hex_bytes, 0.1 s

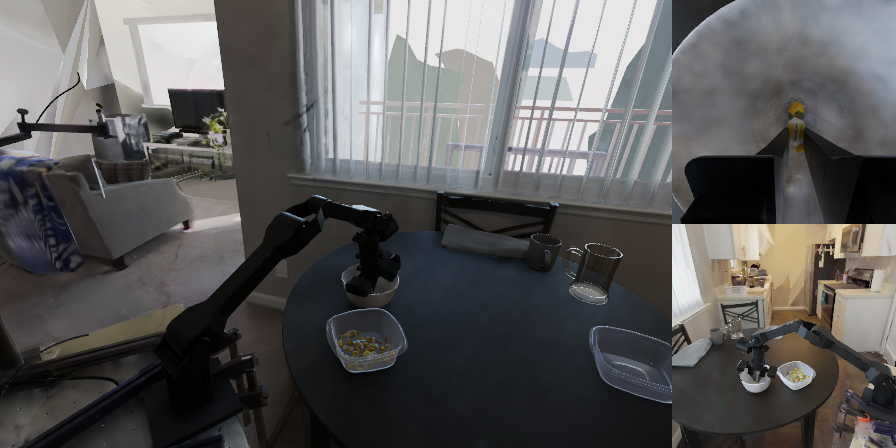R 103 582 838, 10 99 11, -49 14 -86, 10. Camera 617, 0 41 91, 100 0 0

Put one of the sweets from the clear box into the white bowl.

8078037F67F67F47E9ED2
